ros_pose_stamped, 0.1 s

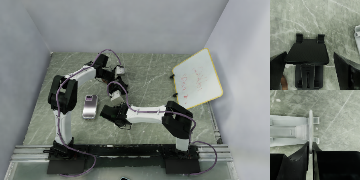R 229 -12 77, 77 -10 -63, 26 -86 44, 4. L 402 38 82, 3 -82 -58, -100 -4 0, 86. Camera -172 -12 954, 52 -4 -85, -1 -100 4
right_pose: {position: {x: 0.2287, y: -0.0116, z: 0.0765}, orientation: {x: 0.877, y: 0.217, z: 0.400, w: 0.153}}
right_gripper: {position: 0.0038}
left_pose: {position: {x: 0.4020, y: 0.0382, z: 0.0821}, orientation: {x: 0.639, y: -0.616, z: 0.331, w: 0.320}}
left_gripper: {position: 0.0860}

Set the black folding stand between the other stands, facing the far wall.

right_pose: {position: {x: 0.2261, y: -0.0170, z: 0.0983}, orientation: {x: 0.875, y: 0.232, z: 0.392, w: 0.164}}
right_gripper: {position: 0.0001}
left_pose: {position: {x: 0.4067, y: 0.0328, z: 0.0690}, orientation: {x: 0.638, y: -0.616, z: 0.332, w: 0.321}}
left_gripper: {position: 0.0867}
